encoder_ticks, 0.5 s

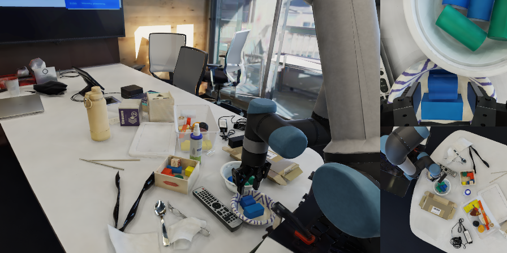R joints -206 -60 145 -176 -90 -8, 368 -33 78, 0 0 -100, -31 -95 0, 50. Camera 34 550 618, 65 -61 -45, -67 -74 3
-301,1366,3701,50,1026,1954,50

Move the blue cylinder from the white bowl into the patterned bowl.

-375,1286,3664,143,1097,1510,65
